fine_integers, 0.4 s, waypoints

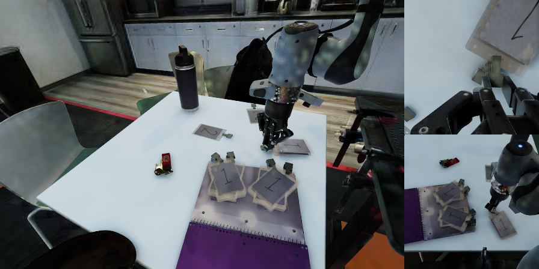R 438 15 34, 6 2 -100, -75 66 -4, 20. Camera 403 541 467, 37 -70 -61, -91 -42 -7
43822,1457,3424,-12770,27969,-146,2017

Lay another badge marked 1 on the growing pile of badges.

43996,1547,3315,-12716,27941,-103,0
